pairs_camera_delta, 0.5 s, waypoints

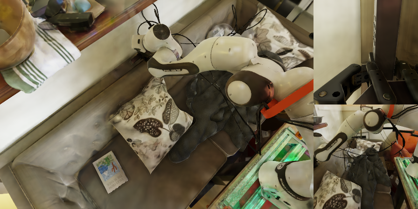R -94 -283 1027, -33 2 94, 61 76 20, 27. Camera 1122, 0 -39 -92

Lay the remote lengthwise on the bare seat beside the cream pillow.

position x=+5 y=-12 z=-20 rotation rx=+0.7 ry=-0.3 rz=+1.2 grip=-27
